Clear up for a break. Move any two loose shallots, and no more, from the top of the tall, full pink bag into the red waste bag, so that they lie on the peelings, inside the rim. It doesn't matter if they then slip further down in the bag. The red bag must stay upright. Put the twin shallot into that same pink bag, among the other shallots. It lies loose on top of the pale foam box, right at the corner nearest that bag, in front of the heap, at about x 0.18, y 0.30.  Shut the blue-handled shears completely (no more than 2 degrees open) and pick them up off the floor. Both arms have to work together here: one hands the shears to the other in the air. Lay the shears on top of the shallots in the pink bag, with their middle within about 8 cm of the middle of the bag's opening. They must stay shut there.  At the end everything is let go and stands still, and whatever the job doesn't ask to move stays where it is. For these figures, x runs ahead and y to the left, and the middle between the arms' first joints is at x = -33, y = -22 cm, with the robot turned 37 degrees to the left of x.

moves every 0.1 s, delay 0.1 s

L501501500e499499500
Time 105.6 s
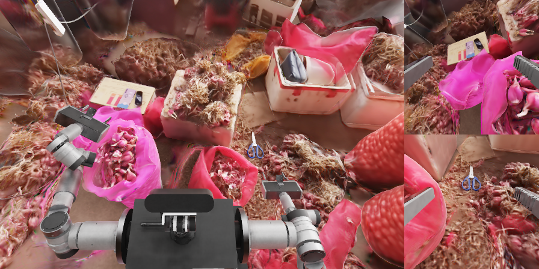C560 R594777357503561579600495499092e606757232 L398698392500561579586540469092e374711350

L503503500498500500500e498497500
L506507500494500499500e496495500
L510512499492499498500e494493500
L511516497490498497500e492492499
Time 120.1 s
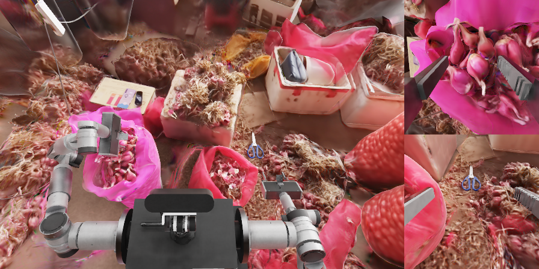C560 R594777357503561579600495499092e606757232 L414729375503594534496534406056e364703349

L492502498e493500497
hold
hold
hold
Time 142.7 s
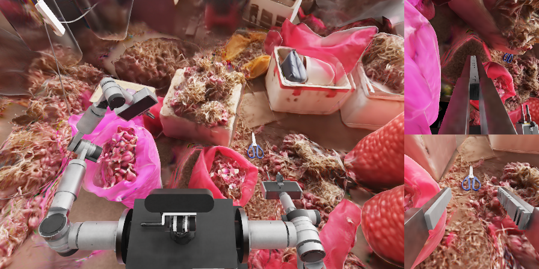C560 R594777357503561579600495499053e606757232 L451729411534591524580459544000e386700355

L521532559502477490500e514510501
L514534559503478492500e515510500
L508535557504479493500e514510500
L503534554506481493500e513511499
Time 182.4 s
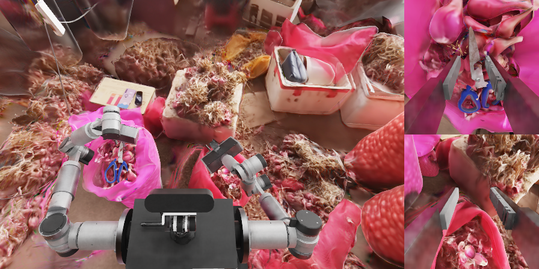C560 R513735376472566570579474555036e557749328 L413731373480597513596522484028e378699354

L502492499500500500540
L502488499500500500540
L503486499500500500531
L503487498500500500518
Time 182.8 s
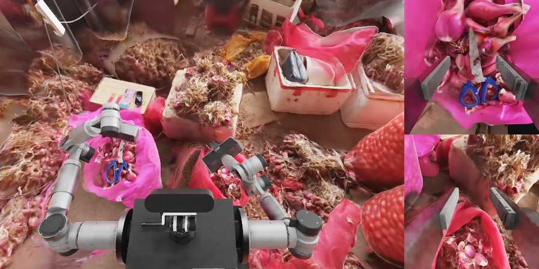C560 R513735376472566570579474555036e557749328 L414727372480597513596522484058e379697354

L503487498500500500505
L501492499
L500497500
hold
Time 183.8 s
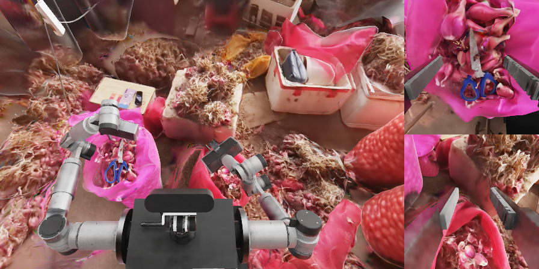C560 R513735376472566570579474555036e557749328 L415723372480597513596522484070e381693355

hold
hold
hold
hold
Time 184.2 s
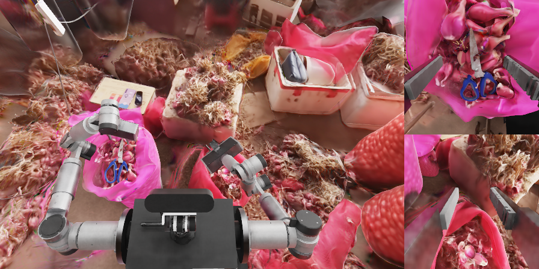C560 R513735376472566570579474555036e557749328 L415723372480597513596522484070e381693355

hold
hold
hold
hold
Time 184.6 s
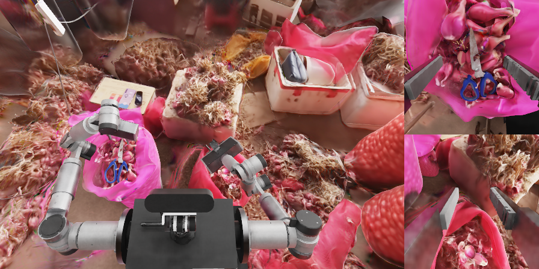C560 R513735376472566570579474555036e557749328 L415723372480597513596522484070e381693355

done
